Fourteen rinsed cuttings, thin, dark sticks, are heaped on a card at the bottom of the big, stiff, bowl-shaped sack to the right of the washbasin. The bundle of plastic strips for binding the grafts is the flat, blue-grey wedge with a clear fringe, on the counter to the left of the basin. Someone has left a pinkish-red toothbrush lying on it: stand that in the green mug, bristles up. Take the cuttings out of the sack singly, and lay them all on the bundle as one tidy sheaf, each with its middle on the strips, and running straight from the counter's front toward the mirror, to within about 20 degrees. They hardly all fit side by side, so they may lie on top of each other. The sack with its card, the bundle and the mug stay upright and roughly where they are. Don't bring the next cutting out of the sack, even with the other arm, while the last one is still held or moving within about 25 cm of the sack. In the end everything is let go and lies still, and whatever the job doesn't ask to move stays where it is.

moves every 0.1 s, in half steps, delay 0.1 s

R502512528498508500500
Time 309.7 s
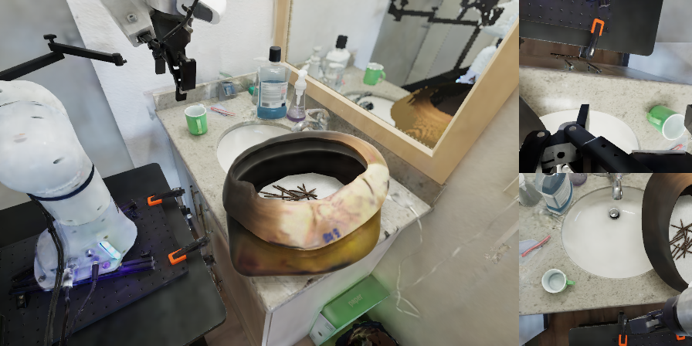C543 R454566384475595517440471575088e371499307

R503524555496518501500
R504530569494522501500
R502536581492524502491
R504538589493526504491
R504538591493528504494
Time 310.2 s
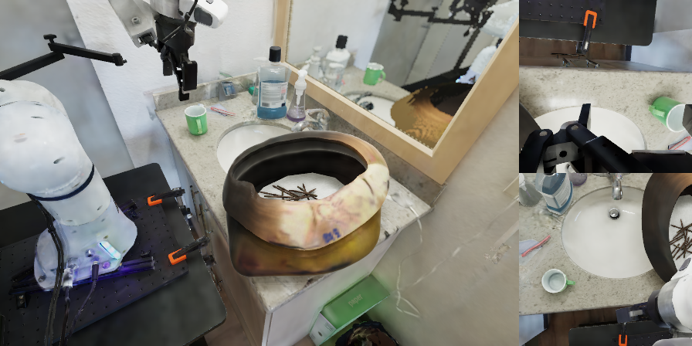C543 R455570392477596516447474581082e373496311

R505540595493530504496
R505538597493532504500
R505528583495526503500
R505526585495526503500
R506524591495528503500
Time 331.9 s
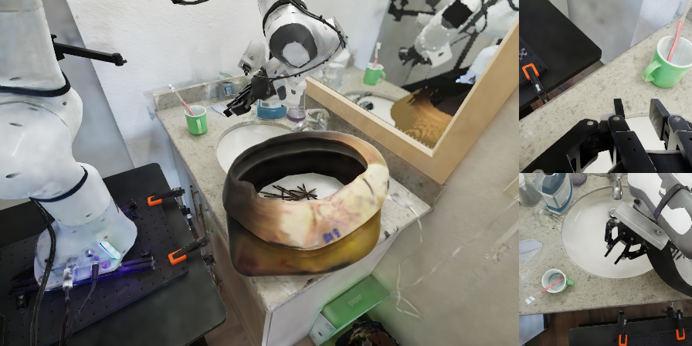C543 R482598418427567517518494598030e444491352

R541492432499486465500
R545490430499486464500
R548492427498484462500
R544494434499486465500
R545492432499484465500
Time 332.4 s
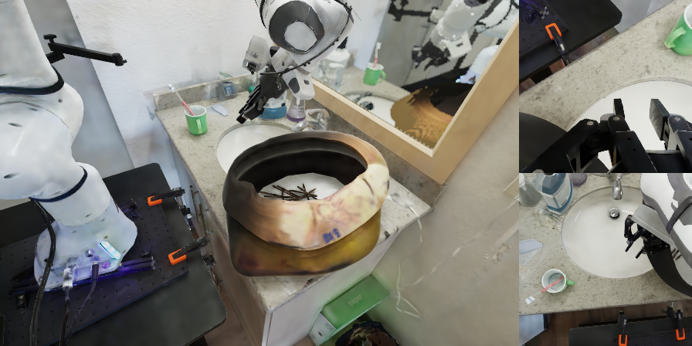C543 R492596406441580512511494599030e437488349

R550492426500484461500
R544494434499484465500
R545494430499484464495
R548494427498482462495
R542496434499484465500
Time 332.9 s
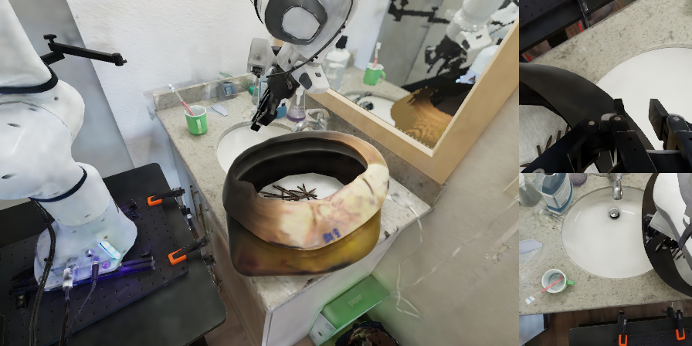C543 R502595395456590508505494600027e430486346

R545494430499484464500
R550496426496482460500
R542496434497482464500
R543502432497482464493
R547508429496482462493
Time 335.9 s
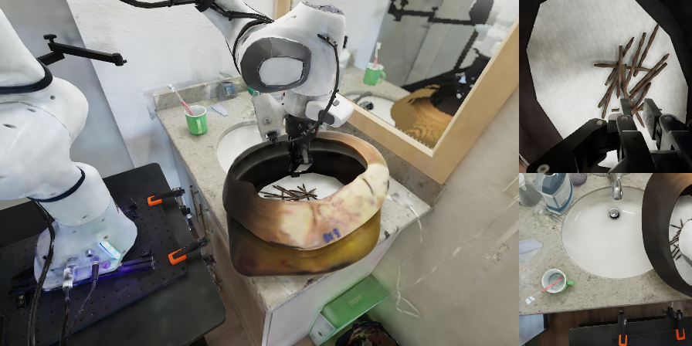C543 R527609365500600500488500599018e426484342

hold
hold
R484524493504500501500
R469548488508500500500
R460562486513500502500
R455576489515502503500
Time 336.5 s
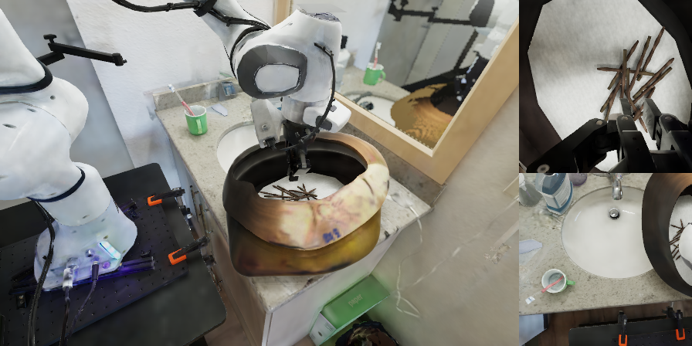C543 R525612363500600501487499599018e426484342

R460576494515504503500
R471566498513504502500
R482560504511504502500
R494552509506502501500
R500546510506502501500
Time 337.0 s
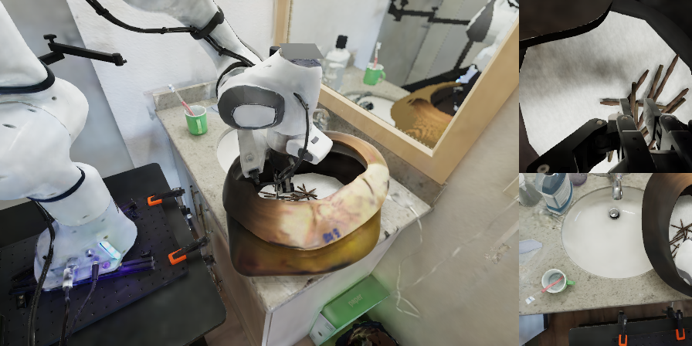C543 R518625361499600506486494599018e429485341

R502540512504504501500
R503534514505504503500
R503528514505504503500
R503524514504504501500
R503522516504504501500
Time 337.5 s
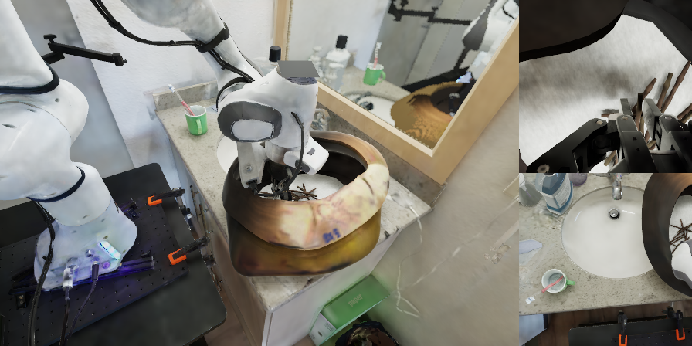C543 R518631361499600506486494599018e434486342

R503520516504504501500
R501518514504504501500
R501516516504504501500
R501514516504502501500
R501512516504502501500
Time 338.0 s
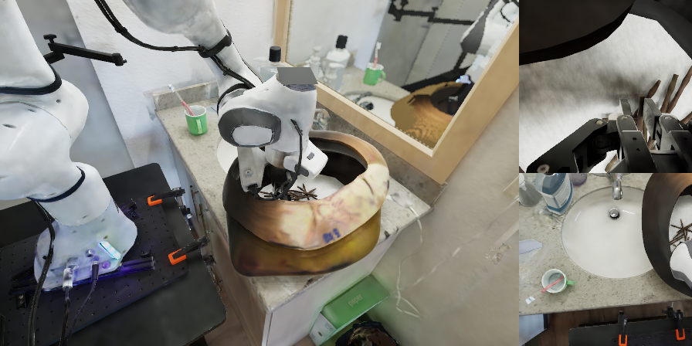C543 R518634361499600506486494599018e436487342

R501508516504504501500
R501506516504504501500
R501506516504504501500
R501504516504504501500
R501504514
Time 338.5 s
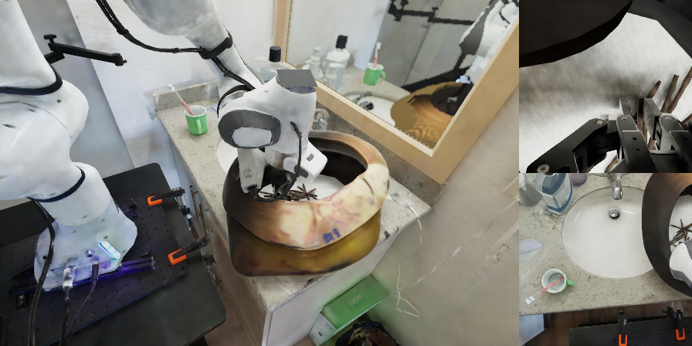C543 R518635361499600507487493599018e437487342

R502504510
R503502505
hold
hold
R504498501
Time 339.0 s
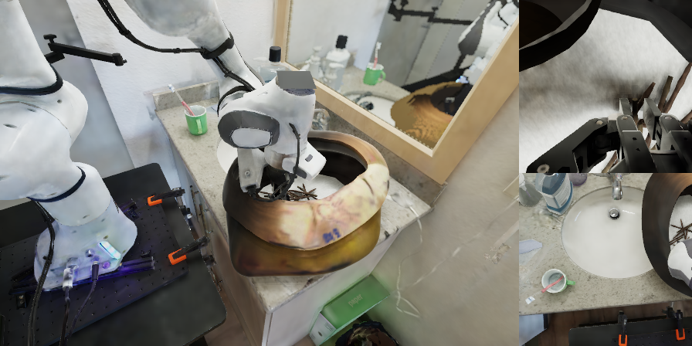C543 R518635363499600508488492599018e438487343

hold
hold
hold
hold
hold
R498500498500500502482
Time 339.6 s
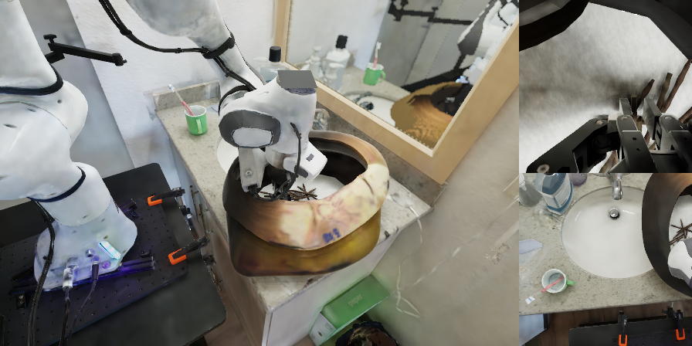C543 R518635363499600508488492599018e438488343

R498500498500500502482
R498500498500500502486
R498500498500500502495
hold
hold
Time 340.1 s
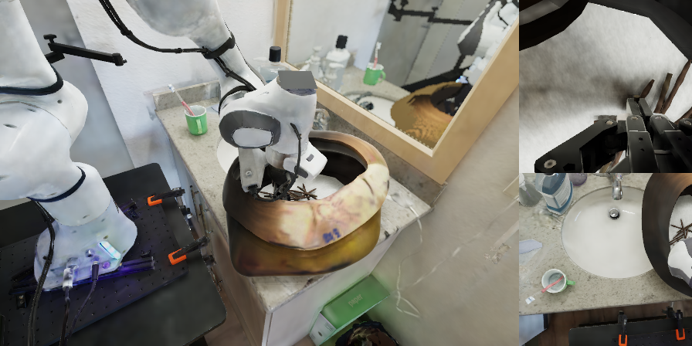C543 R518635363499600508488492599004e438488343

hold
hold
hold
hold
hold
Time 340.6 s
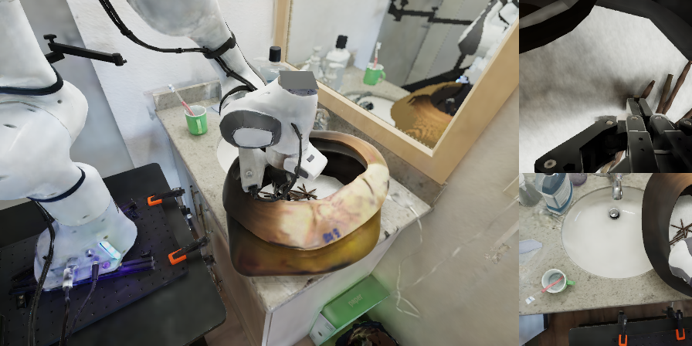C543 R518635363498600508488491599005e438488343

R500480498
R501460496
R503432495
R503408493
R514394497495500497497
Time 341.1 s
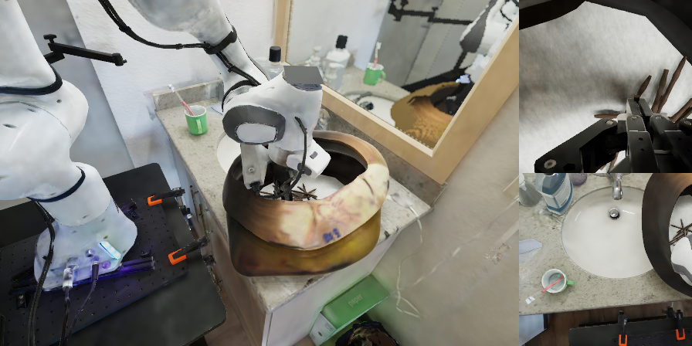C543 R519631363497600509488491599005e436487342

R525390503489500496497
R536394507483500495497
R545400511478502494497
R532432508483504495497
R517462503487504497497
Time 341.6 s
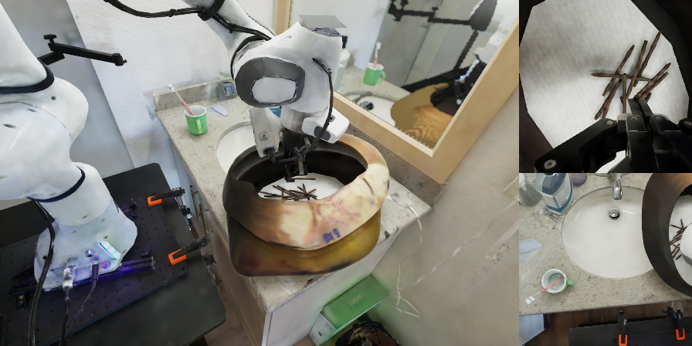C543 R525613365499600505486495599004e427484342

R505486495491504498497
R498496492491504498497
R498498490491504498497
R498496490491504498497
R497496495494504499497
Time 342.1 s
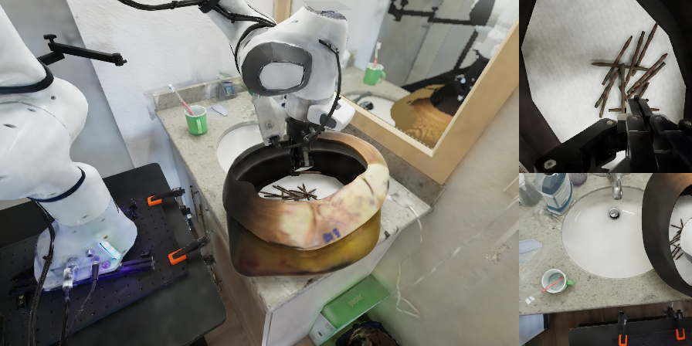C543 R527610365499600502486498599004e427484342

R497496496
R498496498
R499496496
R499496496
R500498498
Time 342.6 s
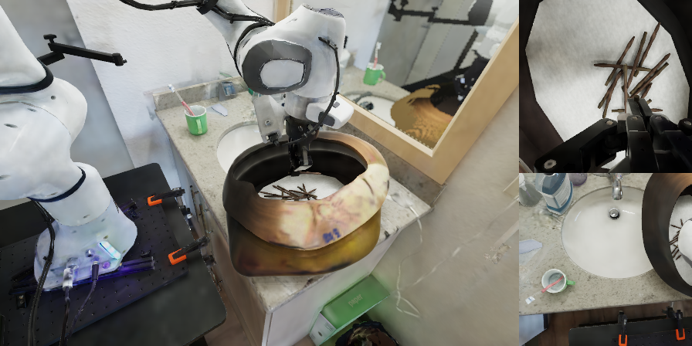C543 R527610365499600500488500599004e427484342

R498498498
hold
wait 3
R493470514502496498497
R485440526502494498497
R471418549502490498497
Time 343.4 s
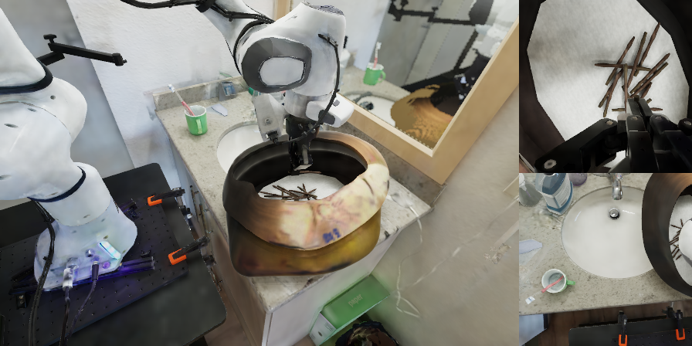C543 R527608365500600500488500599004e425484342

R463406567503488495497
R458426582503490495497
R453448589504490497497
R457474578504494499497
R455496579506494499497
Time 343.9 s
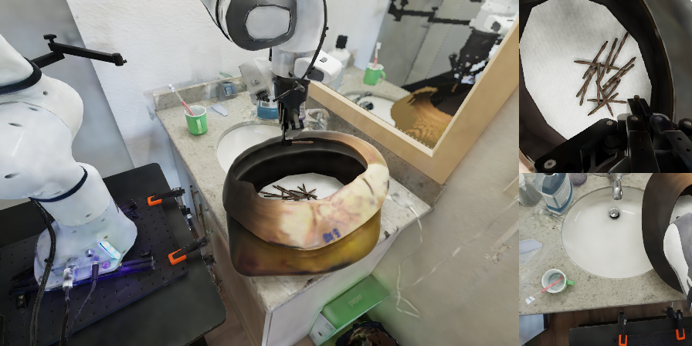C543 R520594377503600498480502598004e414482341

R453506581506496499497
R456510574506496501497
R457512580508496498497
R456514584508496498497
R462514575507496496497
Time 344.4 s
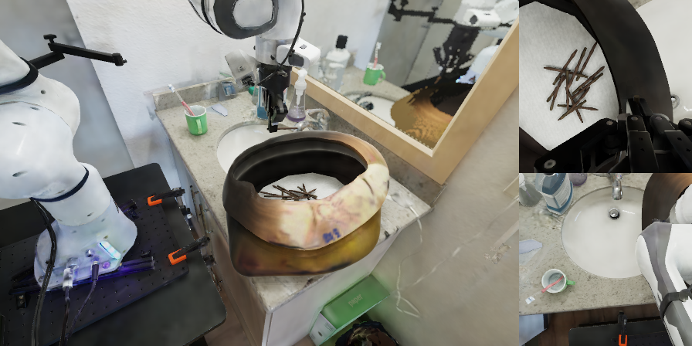C543 R512594390502600498475502597004e411482342

R459516580507496496497
R458520584507496496497
R463518577507498496497
R461522581507498496497
R460526586507498496497
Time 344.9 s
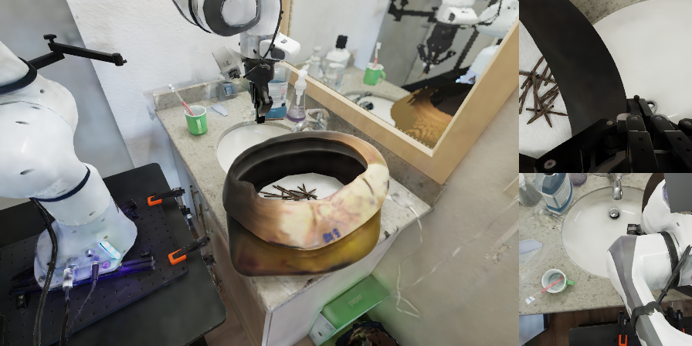C543 R505596403504600499471503596004e410482344

R465528579508498498497
R464532583508496498497
R465538587508496500497
R469536580508498500497
R466540584506498501497
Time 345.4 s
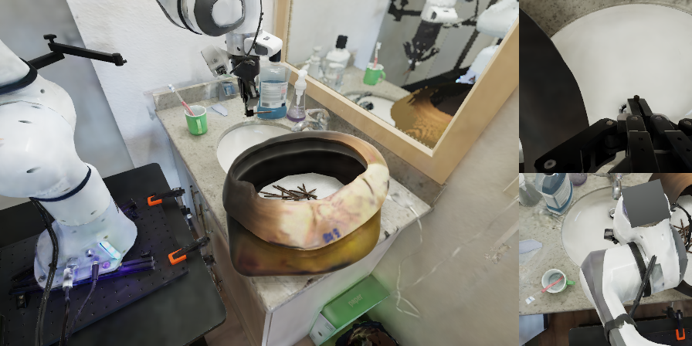C543 R497599416506600500467502595004e410483345

R465542589506496501497
R464542595506496499497
R477534576506496499497
R479532578
R478532584504496499497
